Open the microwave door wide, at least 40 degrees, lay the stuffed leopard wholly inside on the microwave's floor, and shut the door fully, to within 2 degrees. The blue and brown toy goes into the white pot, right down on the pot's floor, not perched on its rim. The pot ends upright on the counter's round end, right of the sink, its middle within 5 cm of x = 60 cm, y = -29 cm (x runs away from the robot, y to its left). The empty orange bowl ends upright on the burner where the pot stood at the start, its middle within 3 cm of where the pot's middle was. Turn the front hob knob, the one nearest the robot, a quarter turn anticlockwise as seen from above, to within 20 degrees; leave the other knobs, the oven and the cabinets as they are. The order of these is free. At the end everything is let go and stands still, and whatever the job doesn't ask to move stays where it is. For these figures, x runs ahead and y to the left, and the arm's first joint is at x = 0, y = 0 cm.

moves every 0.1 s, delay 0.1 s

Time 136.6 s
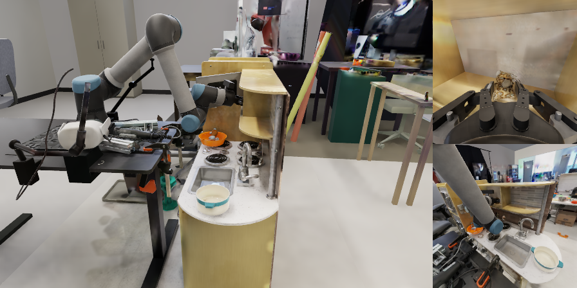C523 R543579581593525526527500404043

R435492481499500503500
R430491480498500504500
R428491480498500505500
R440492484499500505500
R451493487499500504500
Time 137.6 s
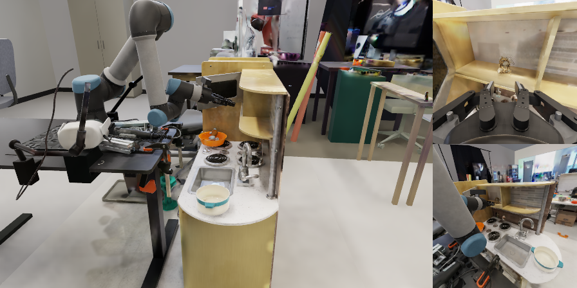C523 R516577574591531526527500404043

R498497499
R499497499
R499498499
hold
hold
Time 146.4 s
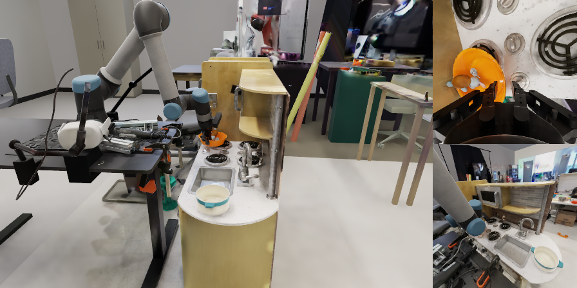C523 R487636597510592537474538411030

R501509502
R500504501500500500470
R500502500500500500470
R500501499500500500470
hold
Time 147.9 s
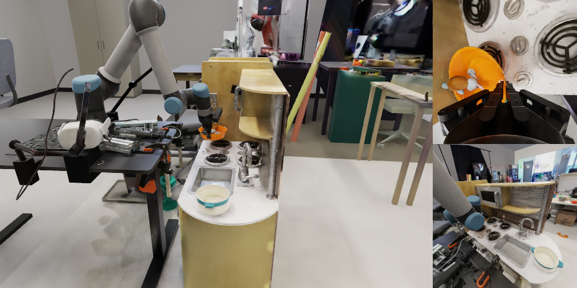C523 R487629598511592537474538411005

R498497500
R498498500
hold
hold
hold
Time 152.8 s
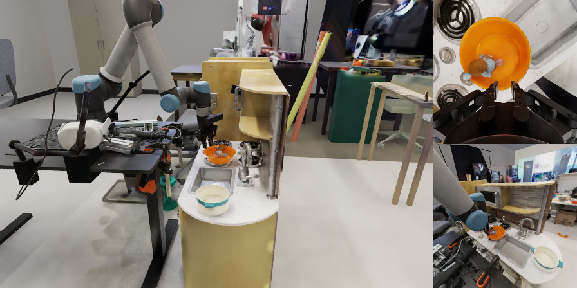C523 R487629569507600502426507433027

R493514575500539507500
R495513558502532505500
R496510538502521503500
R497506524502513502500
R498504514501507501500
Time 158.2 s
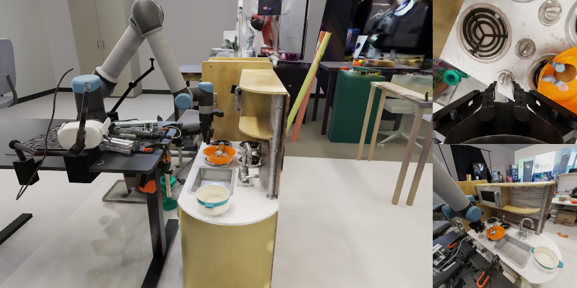C523 R484635592500600500546500411030

hold
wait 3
R501497499500498500500
R503493497500496500500
R509486490500487500530
R515480482500478500530
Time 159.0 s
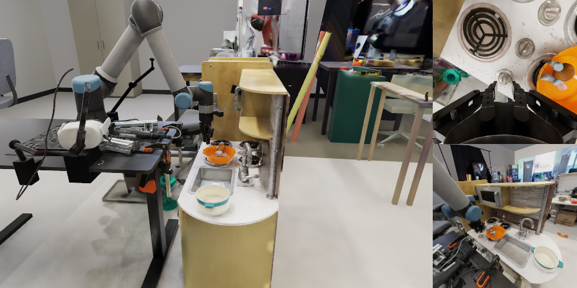C523 R484634592500600500548500412030

R524476473500463500530
R530473466500450500530
R535473460500438500518
R538473456500430499500
R538475456500431499500
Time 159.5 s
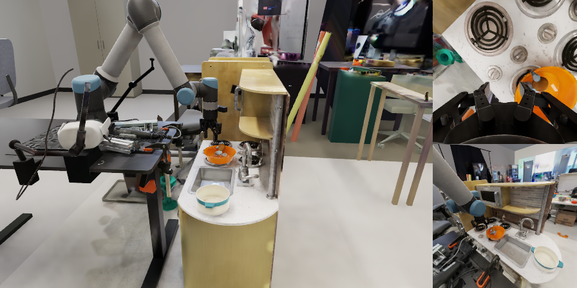C523 R491627584499600500578501438060

R538477457500435499500
R533481464500448499500
R528484471500460499500
R520489480500474500500
R513492488500484500500
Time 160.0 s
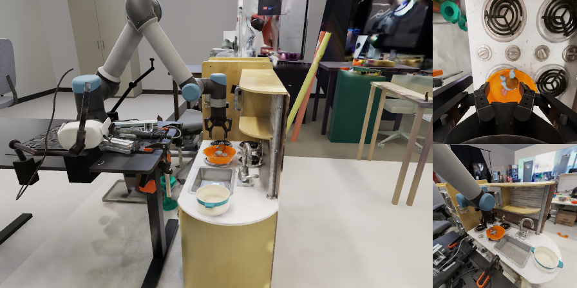C523 R501621572499600500600501497060

R509495493500492500500
R505497497500496499500
R504498498
R503499499
R503499500
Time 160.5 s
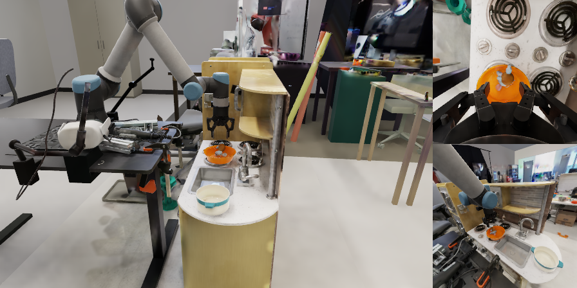C523 R503620570499600500600501505060

R502499500
hold
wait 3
R500506500
R499512500
R499524499
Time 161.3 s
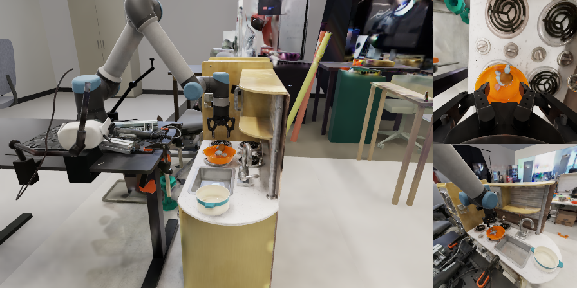C523 R503620570500600500600500505060

R498536498
R497541498
R496544498
R496537499
R495530500
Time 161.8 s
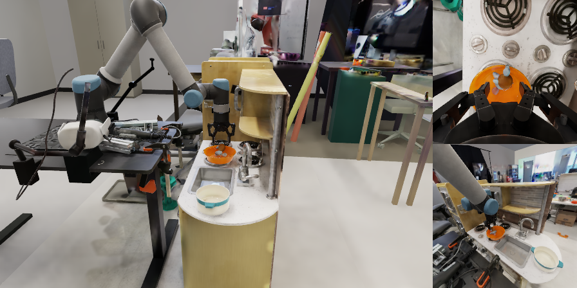C523 R504628570501600500600499505060

R496521500
R496514500
R496508500500500502460
R497504500500500501460
R497502500500500501460
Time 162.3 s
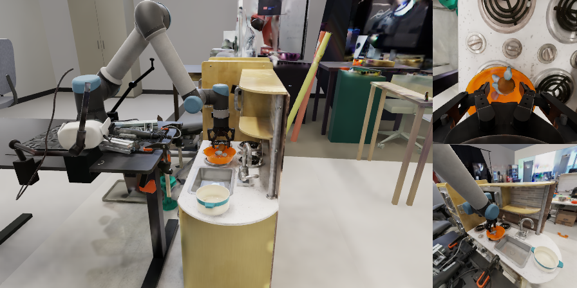C523 R504634570501600500600499505060

R497501500
R497495500500500501460
R497489500500500501462
R497476500500500501463
R497465500500500501463
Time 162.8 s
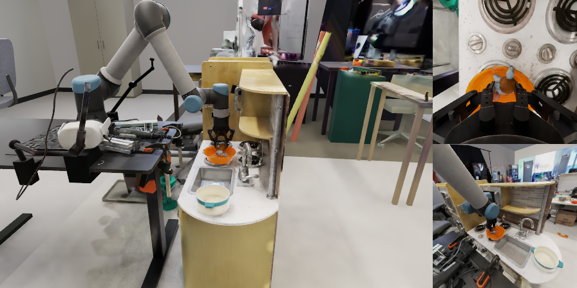C523 R504632570501600500600499505037

R497464500
R496466500
R496476500
R496485500
R496492500
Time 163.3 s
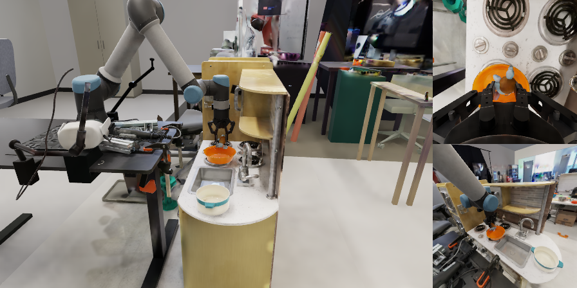C523 R504622570501600500600499505037

R496497500
R496500500
R497502500
R498502500
R499502500
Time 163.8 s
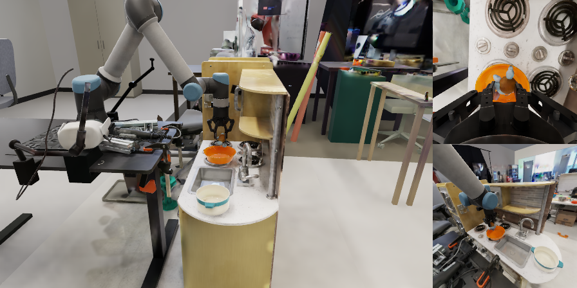C523 R503621570500600500600500505036

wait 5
R500501493
R500501487
R499500469500500499490
R497500454500500498490
R495500433501500497490
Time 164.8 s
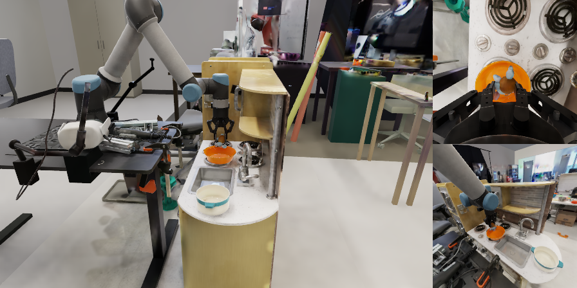C523 R503621566500600500600500504036

R494498416501500496490
R494497404502500495490
R493497396502501495490
R493496392502501496490
R493496390501501497490
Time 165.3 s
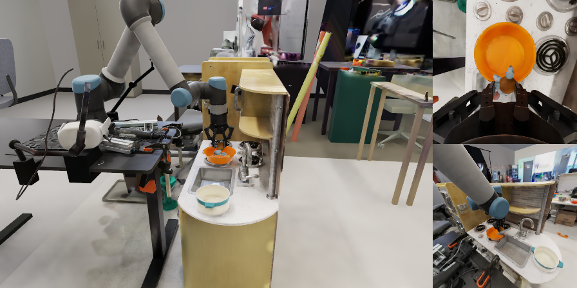C523 R501622542504600501600496504036

R493496390
R493496389501500498490
R493497389
R492498389502500497490
R493498389502499496490
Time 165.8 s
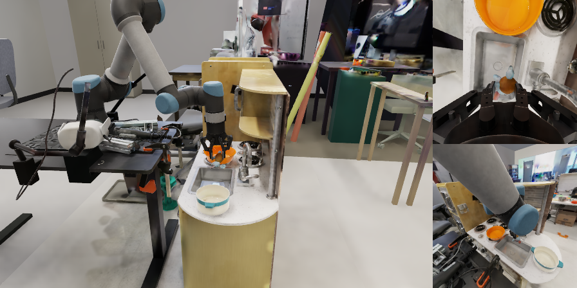C523 R500621508506600502600494503036

R493498389503499495490
R494498398504499495490
R494498407504499494490
R495498426504499495490
R496498443503499496490
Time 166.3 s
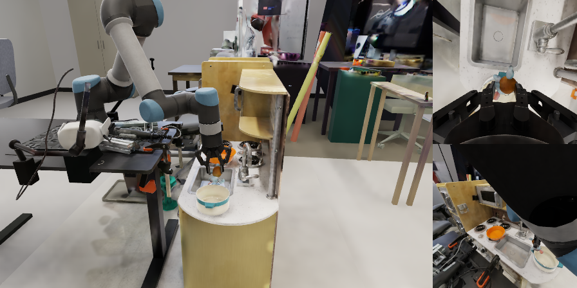C523 R498621477510599505599490504036

R498498463502499497490
R500498478
R501498488
R501499494
R501499497
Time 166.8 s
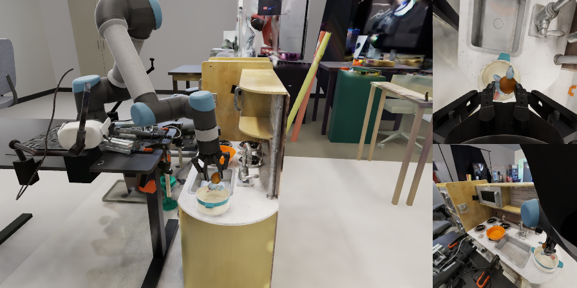C523 R497620466513599507599487504036

R501499498
hold
hold
hold
hold
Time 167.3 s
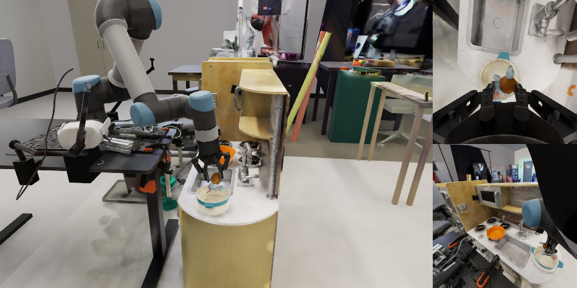C523 R497620465513599508599486504036

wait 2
R500505501
R500510501
R500522500
R501533500
R501541500
R501546500
R501541500
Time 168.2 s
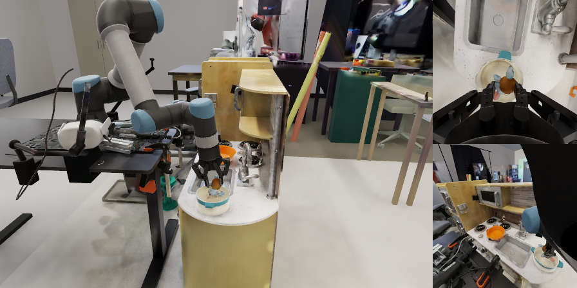C523 R497627465513599508599486504036

R501536500
R501527500
R501520500
R501512500500500500521
R501507500500500500521
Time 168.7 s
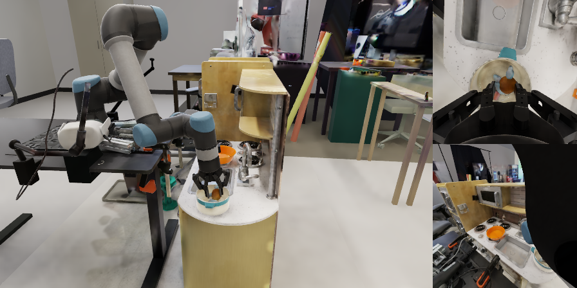C523 R497637465513599508599486504036

R501503500500500500521
R501501500499500500521
R500495500499500500519
R499489499
R496475499
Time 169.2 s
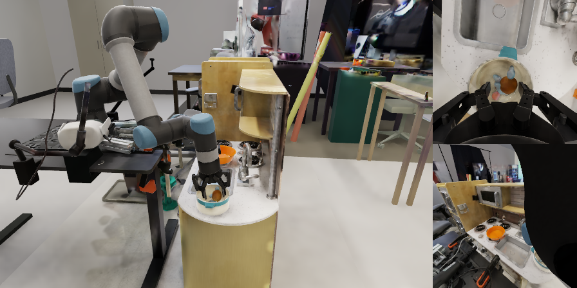C523 R498638465513599508599487504057

R494461499
R486446499500500500528
R480434499500500500528
R474431500500500500528
R470432502500500500528
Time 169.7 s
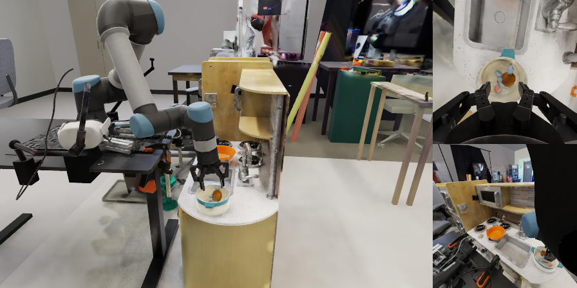C523 R495627464513599507599486504062

R472444503500500500517
R476456503
R482471503
R488482502
R493490502
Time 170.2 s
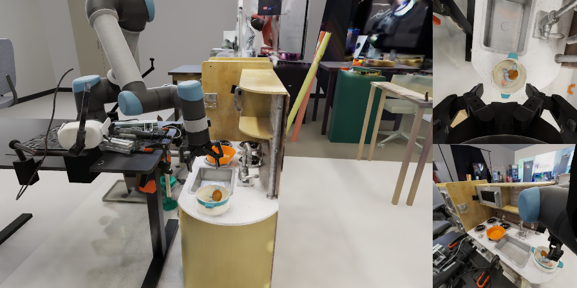C523 R488611465513599507599486504085

R496494502
R497496502
R498498501
R499499501
hold
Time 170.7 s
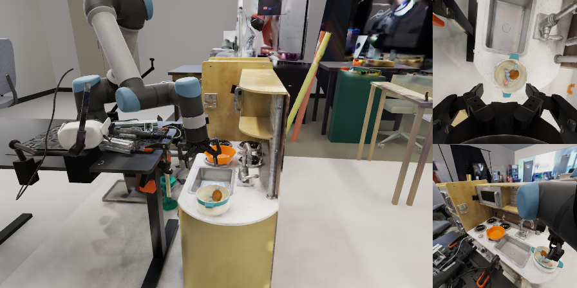C523 R487609465513599507599486504085

hold
hold
hold
hold
hold
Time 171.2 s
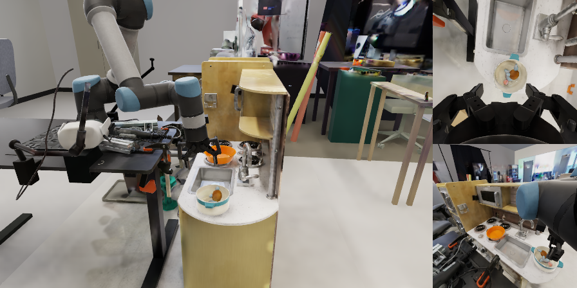C523 R487609465513599508599486504085

hold
hold
hold
hold
hold
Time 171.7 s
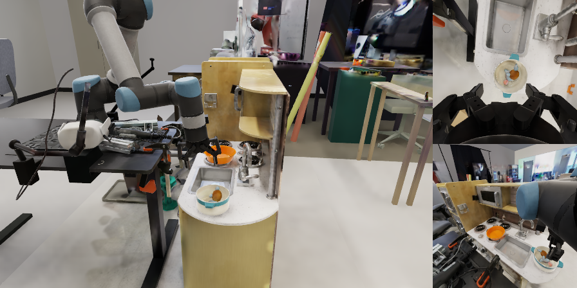C523 R487609465513599508599486504085

hold
hold
hold
hold
hold
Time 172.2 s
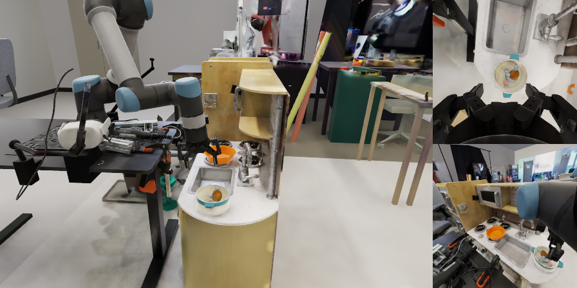C523 R487610465513599508599486504085

done
